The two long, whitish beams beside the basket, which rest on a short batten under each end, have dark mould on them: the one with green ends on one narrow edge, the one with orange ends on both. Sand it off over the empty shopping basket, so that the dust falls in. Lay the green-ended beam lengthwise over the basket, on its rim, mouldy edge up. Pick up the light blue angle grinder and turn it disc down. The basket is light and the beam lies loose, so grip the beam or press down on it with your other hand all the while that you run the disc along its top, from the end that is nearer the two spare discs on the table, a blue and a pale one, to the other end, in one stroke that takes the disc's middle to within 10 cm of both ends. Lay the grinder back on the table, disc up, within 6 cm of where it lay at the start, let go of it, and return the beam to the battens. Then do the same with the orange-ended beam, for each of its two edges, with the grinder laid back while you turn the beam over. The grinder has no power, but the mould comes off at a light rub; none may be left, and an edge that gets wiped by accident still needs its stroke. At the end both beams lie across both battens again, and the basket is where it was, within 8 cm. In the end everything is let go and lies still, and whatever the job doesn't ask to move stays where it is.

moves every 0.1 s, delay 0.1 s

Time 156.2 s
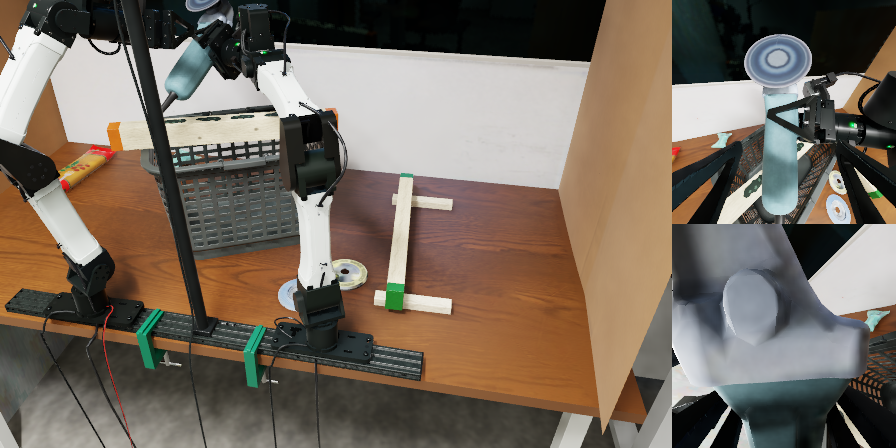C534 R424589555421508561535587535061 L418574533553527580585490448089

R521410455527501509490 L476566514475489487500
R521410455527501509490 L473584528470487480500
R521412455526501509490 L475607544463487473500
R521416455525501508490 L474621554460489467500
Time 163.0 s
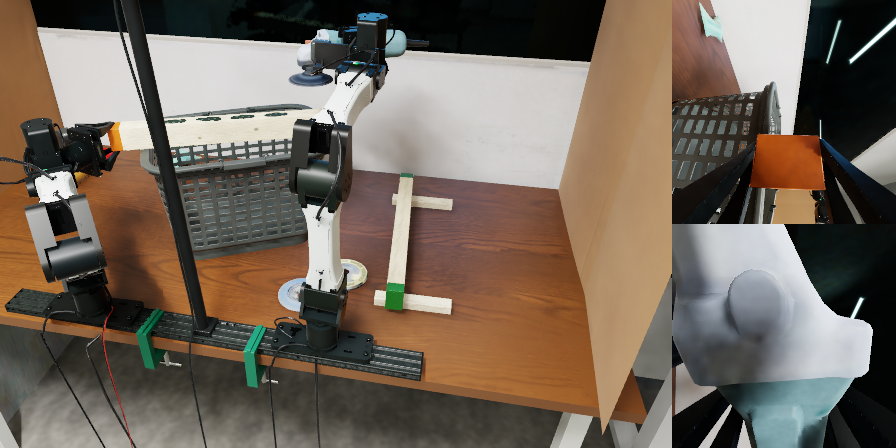C534 R502592564471502596501400502061 L374635538546500589498400501054

L502502499
L502502499
L502502499
L502502499
L502503499
L502502499
L501502500
L501502500
L501502500
L501502500
L501502500
L501502500
R500505501 L501502500
R500510501501500500490 L501502500
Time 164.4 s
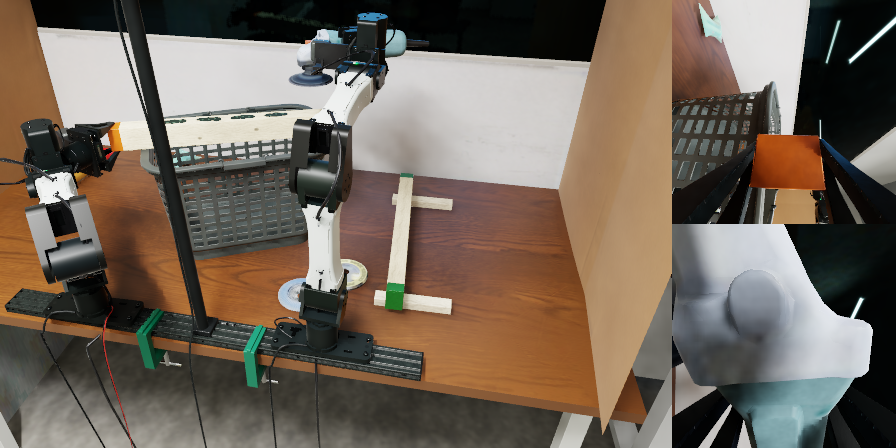C534 R502592564471502596501400502061 L374635538546500589498400501054

R500523501502499500490 L501502500
R500537501501499501490
R499542498
R498537493499499501490
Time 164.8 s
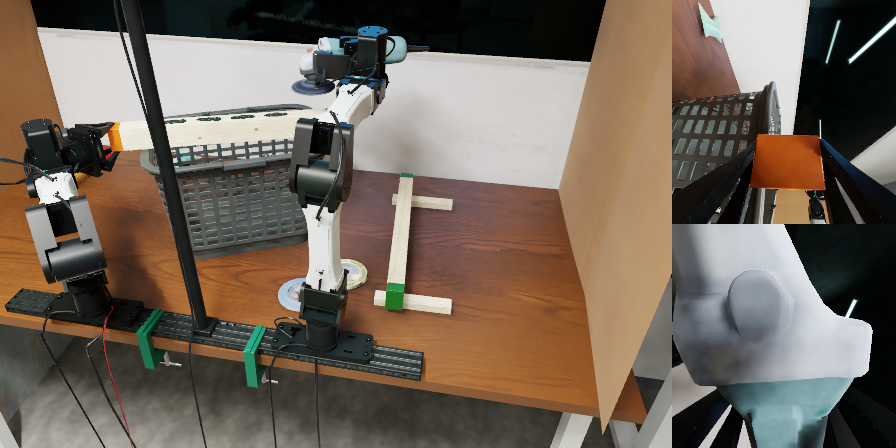C534 R503600567471498596500400498061 L374635538546500589498400500054

R496525491
R495516490502499499490
R495517491499498499490
R495526493496498498490
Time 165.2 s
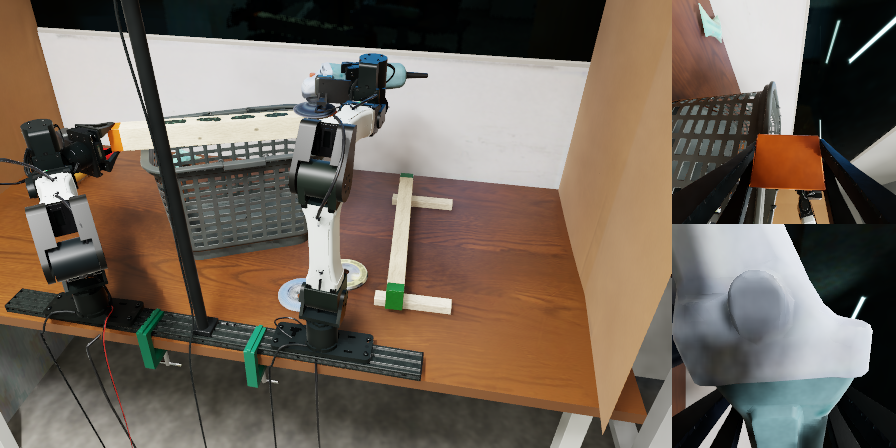C534 R504612568471499596501400500061 L374635538546500589498400500054

R495531494494498498490
R495536496492498497490
R490536495491498497490
R485536495491498497490
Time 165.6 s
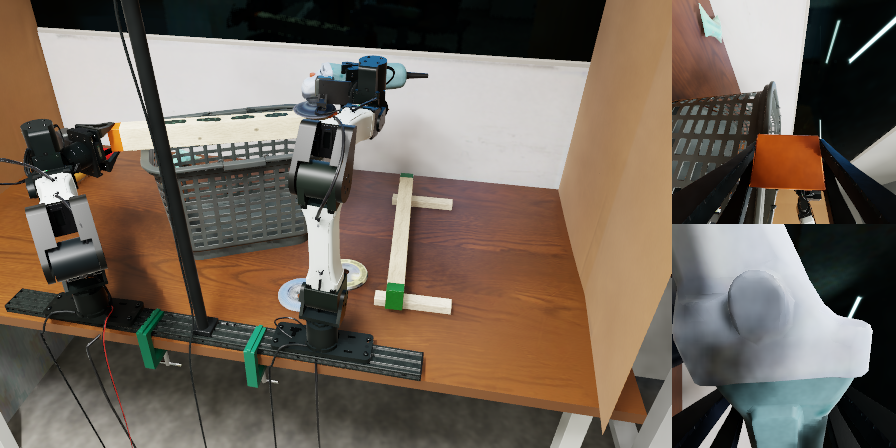C534 R504612568472497596502400498061 L374635538546500589498400500054

R473536493491498496490
R460537492491497496490
R446537490491495495490
R434537490490493494490
